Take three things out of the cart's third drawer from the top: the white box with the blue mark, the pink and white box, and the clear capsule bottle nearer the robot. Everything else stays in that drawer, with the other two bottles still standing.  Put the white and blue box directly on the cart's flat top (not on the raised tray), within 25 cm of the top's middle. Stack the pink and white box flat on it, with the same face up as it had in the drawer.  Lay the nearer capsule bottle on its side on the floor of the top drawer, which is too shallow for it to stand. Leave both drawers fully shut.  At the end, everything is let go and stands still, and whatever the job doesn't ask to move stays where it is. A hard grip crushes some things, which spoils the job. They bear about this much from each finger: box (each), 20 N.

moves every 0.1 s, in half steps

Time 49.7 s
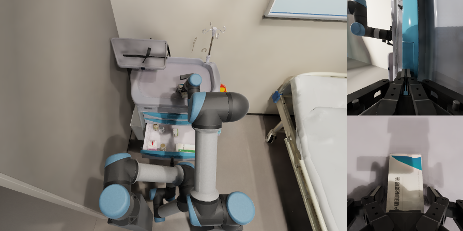C555 R528748478486587548596500527078 L508825378504443582502582557002

R499470491500500500505
R499442483
R498414453
R497410430
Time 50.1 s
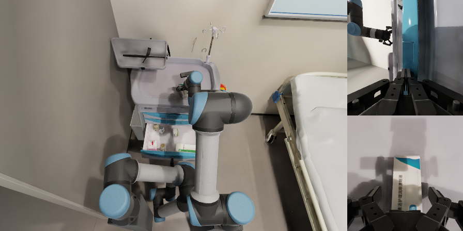C555 R528739473486587548596500527080 L508825378504443582502582557002

R497436444
R497468476
R496496499
R497498497
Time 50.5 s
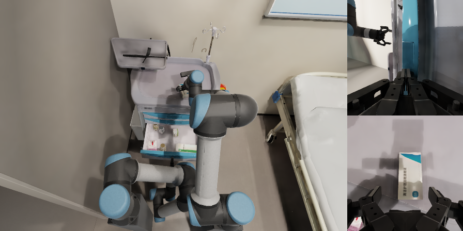C555 R528733468486587548596500527080 L508825378504443582502582557002

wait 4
R497500495501498498500
R490506484500490494500
R479516466498476485500
R468522448499464477500
R461528431497454470500
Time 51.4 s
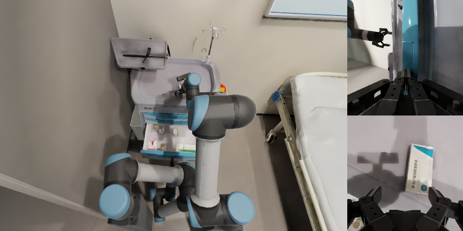C555 R524736461488589545590491542080 L508825378504443582502582557002

R459532418496446467500
R457536409495438463500
R458536401495434463500
R460534399493434462500
